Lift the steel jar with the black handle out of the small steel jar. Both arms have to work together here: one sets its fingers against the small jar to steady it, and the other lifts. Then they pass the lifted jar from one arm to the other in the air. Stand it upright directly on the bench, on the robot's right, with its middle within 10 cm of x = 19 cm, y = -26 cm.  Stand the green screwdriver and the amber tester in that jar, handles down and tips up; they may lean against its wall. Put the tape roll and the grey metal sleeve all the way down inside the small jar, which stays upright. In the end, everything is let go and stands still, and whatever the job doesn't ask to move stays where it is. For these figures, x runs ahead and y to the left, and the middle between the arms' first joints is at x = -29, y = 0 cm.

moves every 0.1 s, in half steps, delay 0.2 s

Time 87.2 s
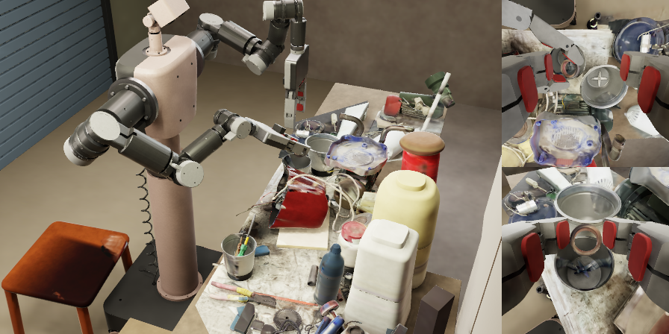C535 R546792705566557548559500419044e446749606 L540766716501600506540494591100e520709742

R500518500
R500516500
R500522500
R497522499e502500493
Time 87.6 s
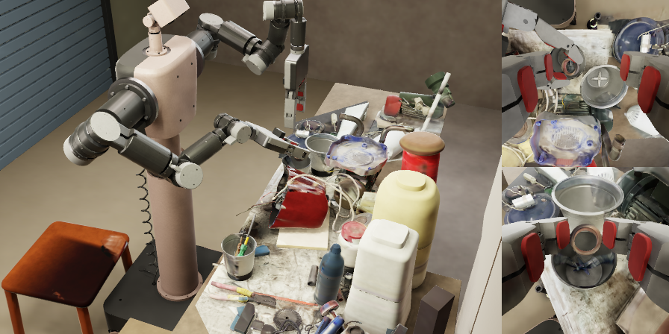C535 R546797705567557548559501419044e445750605 L540766716501600506540494591100e520709742

R497520499e502498493
R501520497
R502518499
R500508500500500500505
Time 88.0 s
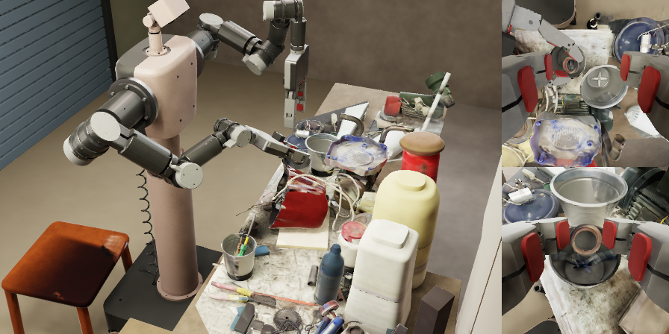C535 R546801705567557548558500419044e444751605 L540766716501600506540494591100e520709742

R498500501500500500505
R500498500500500500507
R500498500500500500509
R500496500
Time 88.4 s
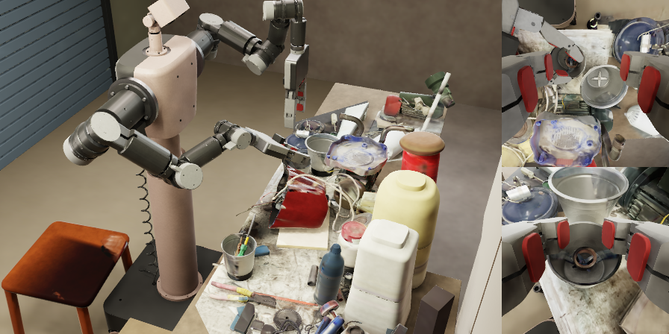C535 R546801705567557548559500419055e444751605 L540766716501600506540494591100e520709742

hold
R497488497
R494476496
R497474497
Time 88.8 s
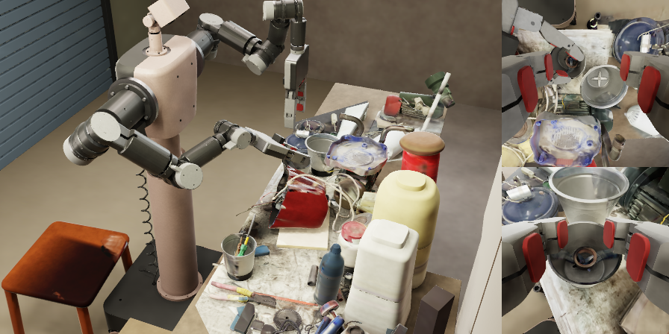C535 R546800705566557548559500419055e445751605 L540766716501600506540494591100e520709742

R497474497500500500512
R496474495500500500513
R497474497
R497476497500500500519
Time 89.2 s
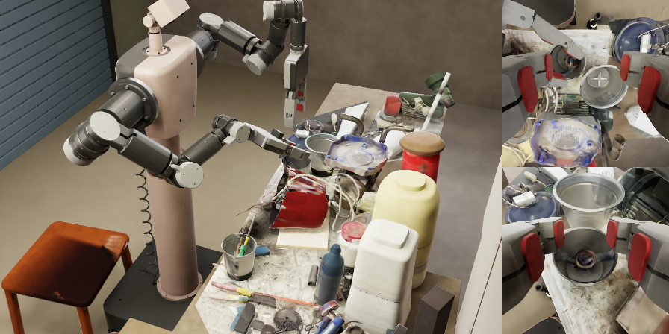C535 R544795704566557548559500419068e446750604 L540766716501600506540494591100e520709742

R497474497500500500520
R497474497500500500505e511484490
R497474497500500500519e513482489
R496474495500500500520
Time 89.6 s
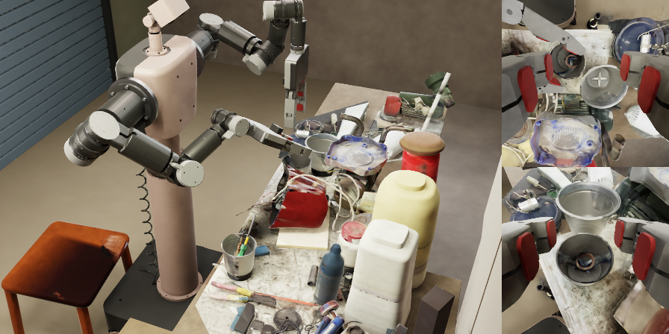C535 R544788703566557548559500419093e447747603 L540766716501600506540494591100e520709742

R497478497500500500506
R499488498
hold
hold
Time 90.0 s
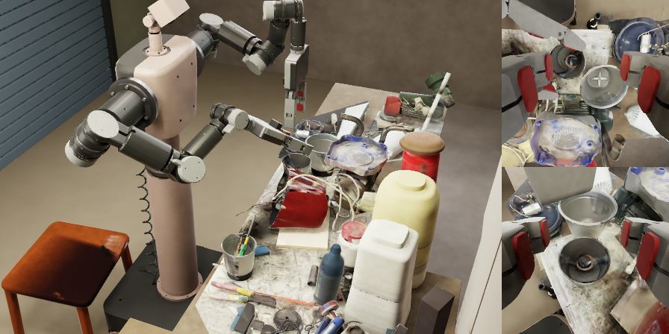C535 R543785703566557548559500419106e449745601 L540766716501600506540494591100e520709742

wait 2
R507498485497500499500e503498490
R525488442489500493500e511488466
R546470389478500487500e519474435
R562448339467500480500e522456409
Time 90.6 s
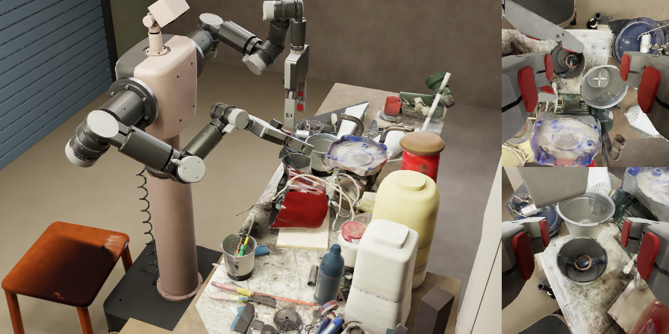C535 R545784698567558547559497419106e450743596 L540766716501600506540494591100e520709742

R562424304461502476500e517438389
R554396277456504474500e506418378
R538374268452504475500e491406378
R519358267451504476500e473398382
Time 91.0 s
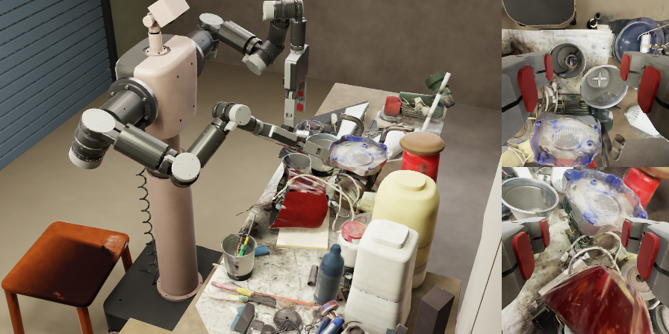C535 R558765651578556527554460426106e451728573 L540766716501600506540494591100e520709742

R493356283451506477500e456398393
R476366307456508480500e447406409
R464386345465506485500e444424429
R465418383473506491500e452446450
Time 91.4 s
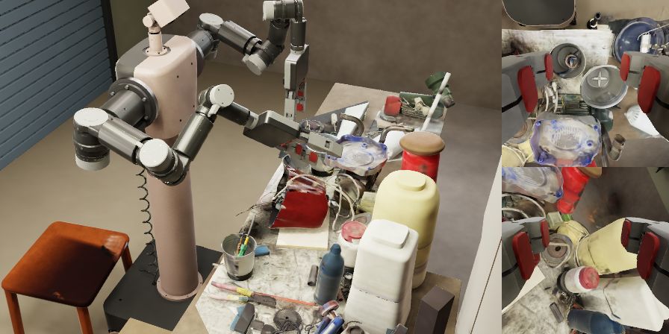C535 R555737609587550506544430444106e445710554 L540766716501600506540494591100e520709742

R476448430485506493500e471468472
R491480476495502498500e488488492
R499496496
hold
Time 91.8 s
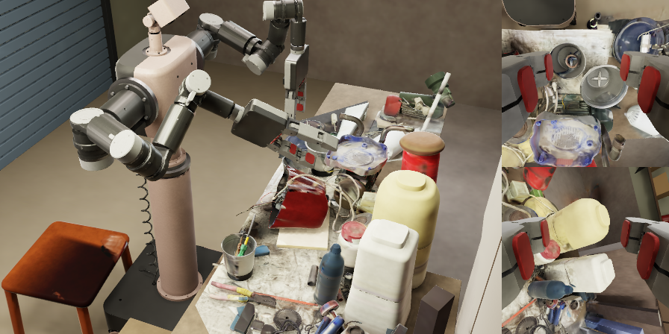C535 R551728596588547499540423450106e438703546 L540766716501600506540494591100e520709742

hold
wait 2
R503506497e503502501
R509526490496500508500e507508506
R514552480493500515500e513512512
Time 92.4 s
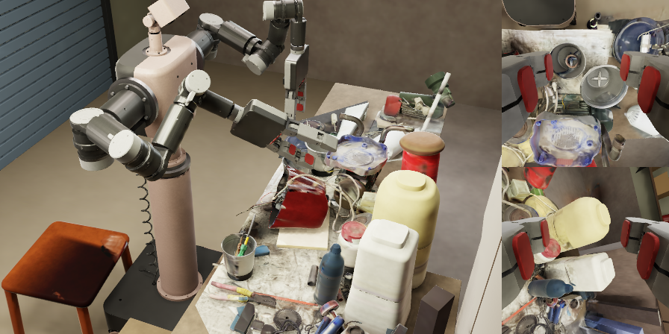C535 R551728596588547499540423450106e439703546 L540766716501600506540494591100e520709742

R516578473495502521500e516520513
R514602467493500528500e519526516
R508622465491498533500e520532520
R499640462492498535500e521536522
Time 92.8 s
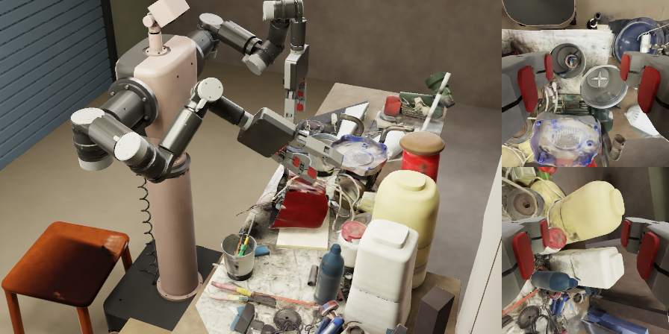C535 R555748589578562495554429456106e442708549 L540766716501600506540494591100e520709742

R486652469493494539500e519538523
R472658470494492541500e518538525
R459656475495492538500e515538524
R451646482494490536500e513534525
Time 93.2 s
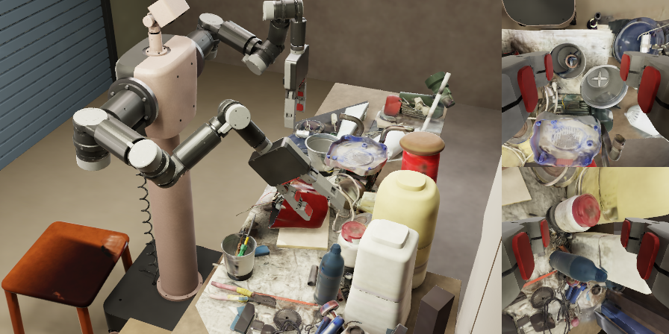C535 R551781581557582494575445463106e446715554 L540766716501600506540494591100e520709742

R446632486498490535500e513530523
R448606492500492528500e509526520
R457578494499494520500e505520513
R473546497500496513500e503510509
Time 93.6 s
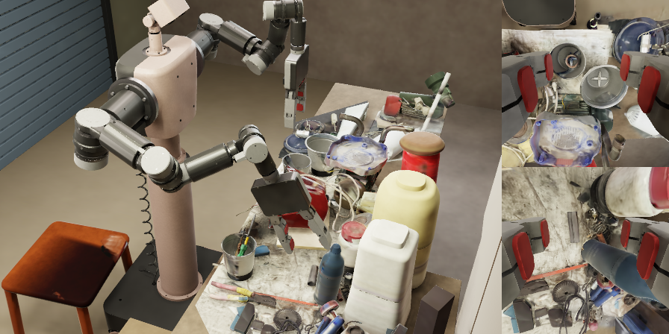C535 R540806578538593495588463470106e448721558 L540766716501600506540494591100e520709742

R489516500e502504506
hold
hold
hold
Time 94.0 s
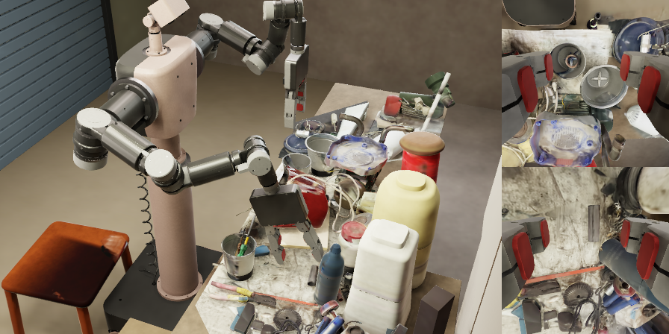C535 R538810578534594496590466471106e448723559 L540766716501600506540494591100e520709742

hold
R510508498500500500495
R518516496498498501495
R509512497498500501495
R511512500500500500495
R516518498500498500495
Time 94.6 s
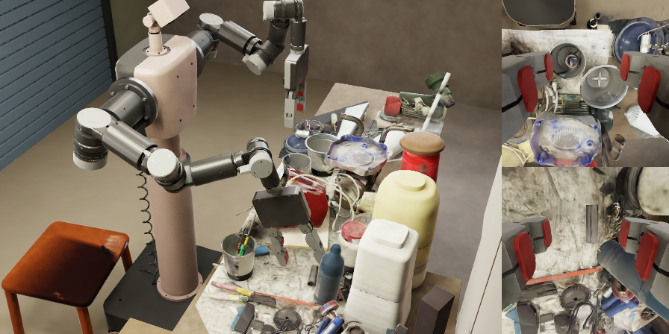C535 R540813577534594495590466472096e449723562 L540766716501600506540494591100e520709742

R508512499500498500495
R510510498501500502495
R515518494501500502495
R508512499500500500495
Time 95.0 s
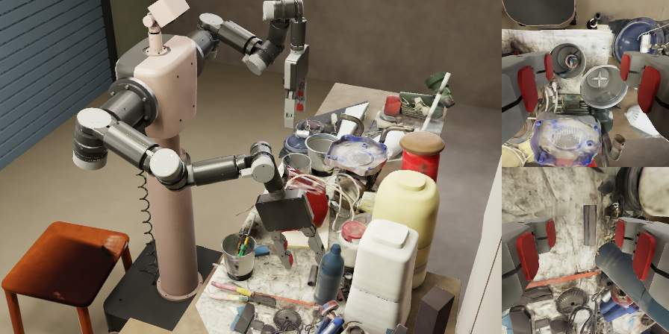C535 R542816577533594496590467473084e451724564 L540766716501600506540494591100e520709742

R509510501500498500495
R512518498500498500495
R508520499500500500495
R506518500500500500495
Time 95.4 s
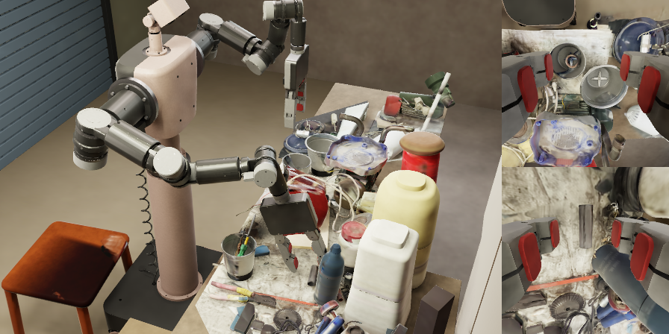C535 R545818576534594496590466474071e452724567 L540766716501600506540494591100e520709742

R506518500500500500495
R506518500500500500495
R504518500500500500495
R504518500501500502495
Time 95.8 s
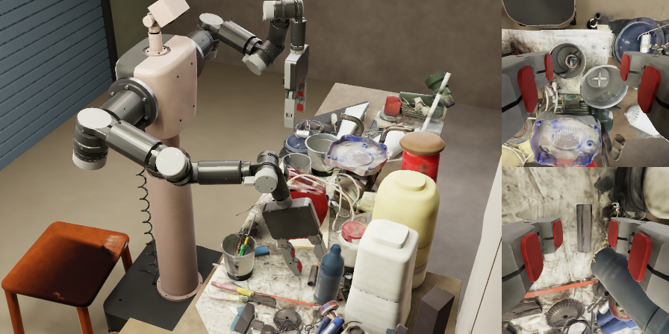C535 R547822576534594496590466474062e453724569 L540766716501600506540494591100e520709742

R491512503501502504495
R500500500500500500495
R500500500500500500495
R506502498501502502495
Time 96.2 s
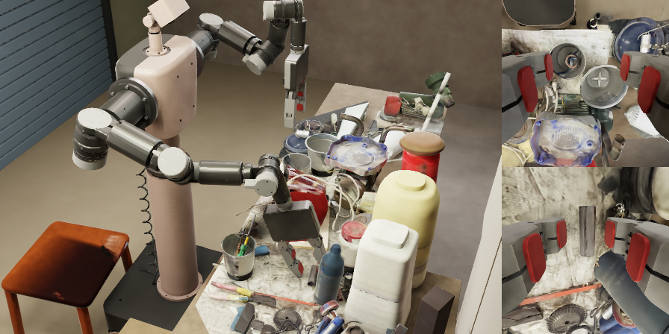C535 R547824576533594496591467473051e454724571 L540766716501600506540494591100e520709742

R508500497500500500495
R498502501500500500495e501500502
R500498500500500500495
R499500498500500500506
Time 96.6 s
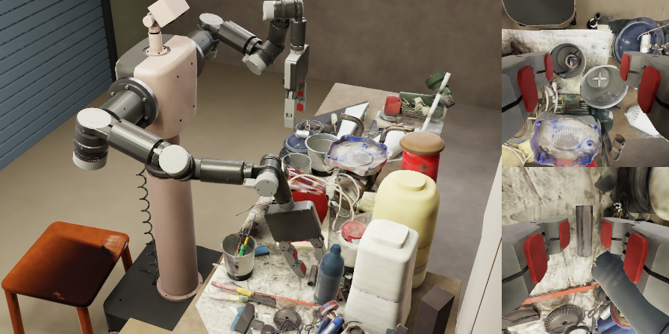C535 R547824576533594496591467473026e454723572 L540766716501600506540494591100e520709742

R500500500500500500495
R500500500500500500509
hold
R500500500500500500507
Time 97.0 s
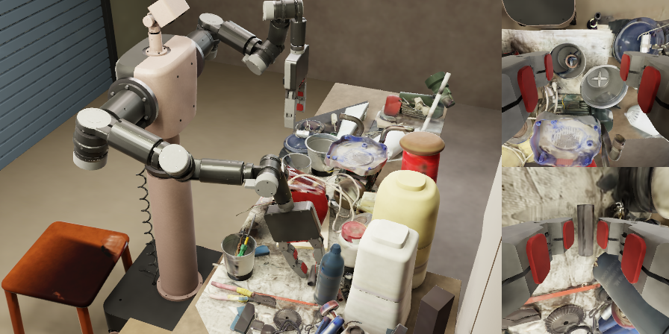C535 R547824576533594496591467473027e454723572 L540766716501600506540494591100e520709742

hold
hold
hold
hold
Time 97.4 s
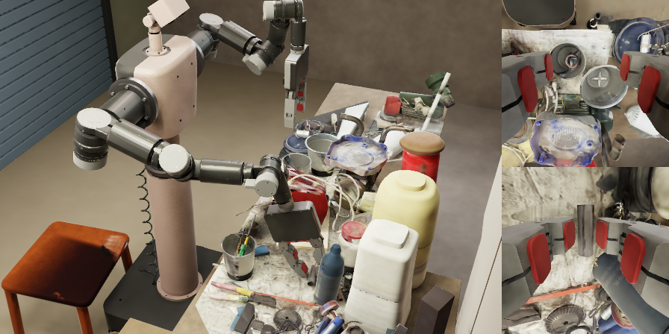C535 R547824576533594496591467473035e454723572 L540766716501600506540494591100e520709742

R500502500500500500495
R498502501500500500495
R499502503500500500508
R498502501500500500510
